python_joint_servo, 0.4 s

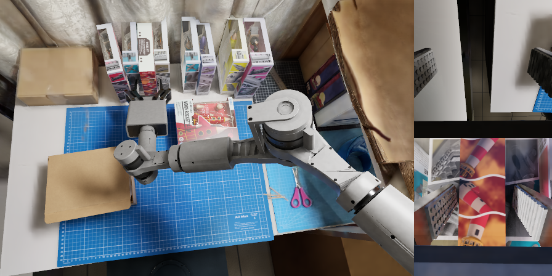R joints -16 108 -3 -52 13 75 -68, 611 -2 94, 89 -2 -46, 3 100 0, 57. L joints 43 92 -99 -107 -22 149 -29, 377 432 159, -1 -1 -100, 1 -100 1, 81. Camera 234 -42 775, 28 -16 -95, -12 -98 13
right.servo_j([-0.271, 1.892, -0.054, -0.902, 0.222, 1.307, -1.183])
right.gripper.move(0.057)
left.servo_j([0.746, 1.608, -1.728, -1.867, -0.387, 2.606, -0.504])
left.gripper.move(0.081)

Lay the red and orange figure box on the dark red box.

right.servo_j([-0.274, 1.884, -0.051, -0.922, 0.218, 1.319, -1.183])
right.gripper.move(0.047)
